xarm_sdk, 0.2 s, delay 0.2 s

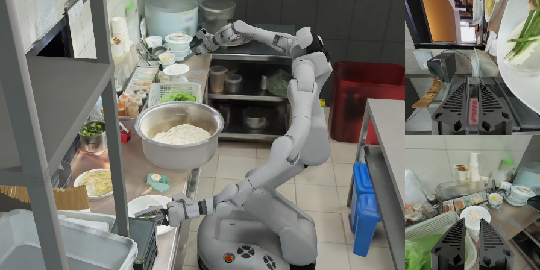R 470 -593 275, 71 -35 -61, -45 -89 0, 43. L 486 684 143, 94 34 -4, -3 -2 -100, 35. Base. Camera 64 2137 1491, 10 -84 -54, -99 -12 0
right.set_servo_cartesian([470.0, -593.0, 275.2, 179.9, -52.2, -26.6])
right.set_gripper_position(308)
left.set_servo_cartesian([486.4, 684.2, 143.0, -92.1, -0.4, -70.0])
left.set_gripper_position(247)
base.move(0.0, 0.0, 0.0)

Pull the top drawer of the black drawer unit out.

right.set_servo_cartesian([470.0, -593.0, 275.1, 180.1, -52.1, -26.6])
right.set_gripper_position(312)
left.set_servo_cartesian([489.2, 682.0, 143.9, -92.0, -0.6, -70.3])
left.set_gripper_position(255)
